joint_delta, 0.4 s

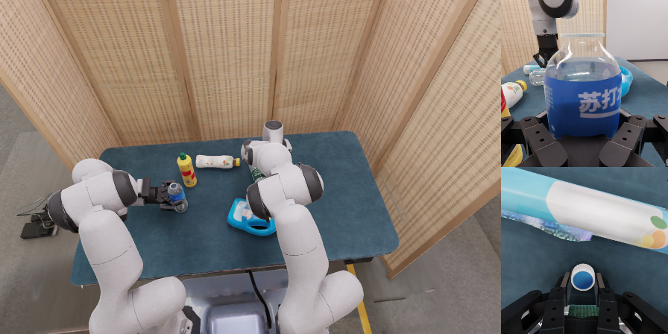R joints 26 46 -21 -96 20 136 25, 667 -175 33, -2 -3 -100, -96 -27 3, 27. L joints 23 39 3 -116 -68 88 114, 497 231 108, 7 -99 -16, -100 -7 -2, 52. Camera -158 -45 1252, 57 -2 -82, -3 -100 1

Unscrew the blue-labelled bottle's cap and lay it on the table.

R480515515522516506496473 L499510501511506491493461
